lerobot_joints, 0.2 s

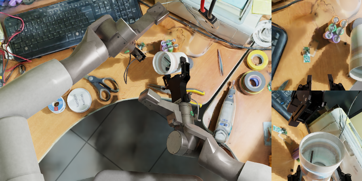R joints 28 26 -76 -89 9 35 -45, 513 -40 84, 96 13 -24, 27 -58 77, 64. L joints -84 23 102 -68 -89 57 -1, 549 79 95, 20 -22 -95, -71 -71 1, 31. Camera 115 57 1264, 26 2 -97, 7 -100 0
{"right_j1.pos": 28.2, "right_j2.pos": 26.1, "right_j3.pos": -76.0, "right_j4.pos": -88.9, "right_j5.pos": 9.5, "right_j6.pos": 35.2, "right_j7.pos": -44.6, "right_grip.pos": 92, "left_j1.pos": -83.8, "left_j2.pos": 22.8, "left_j3.pos": 102.1, "left_j4.pos": -67.9, "left_j5.pos": -89.2, "left_j6.pos": 57.4, "left_j7.pos": -0.7, "left_grip.pos": 44}

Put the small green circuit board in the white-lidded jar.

{"right_j1.pos": 28.2, "right_j2.pos": 26.1, "right_j3.pos": -76.0, "right_j4.pos": -88.9, "right_j5.pos": 9.5, "right_j6.pos": 35.2, "right_j7.pos": -44.6, "right_grip.pos": 34, "left_j1.pos": -83.2, "left_j2.pos": 19.4, "left_j3.pos": 103.8, "left_j4.pos": -61.8, "left_j5.pos": -92.0, "left_j6.pos": 56.7, "left_j7.pos": 0.8, "left_grip.pos": 44}
